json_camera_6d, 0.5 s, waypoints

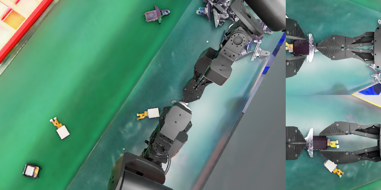R 144 9 692, -31 63 71, -84 -53 10, 0. L 109 62 675, 31 -33 89, 84 53 -10, 37. Camera 707, 0 -19 -98
{"right": {"position": [0.144, 0.009, 0.692], "rotation": [-0.441, 0.567, -0.696, -0.843, -0.528, 0.104], "gripper": 0.000}, "left": {"position": [0.109, 0.062, 0.675], "rotation": [0.442, -0.782, -0.440, 0.841, 0.532, -0.101], "gripper": 0.037}}

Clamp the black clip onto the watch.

{"right": {"position": [0.164, -0.030, 0.648], "rotation": [-0.440, 0.565, -0.698, -0.842, -0.530, 0.101], "gripper": 0.041}, "left": {"position": [0.107, 0.061, 0.673], "rotation": [0.443, -0.783, -0.437, 0.841, 0.532, -0.101], "gripper": 0.026}}
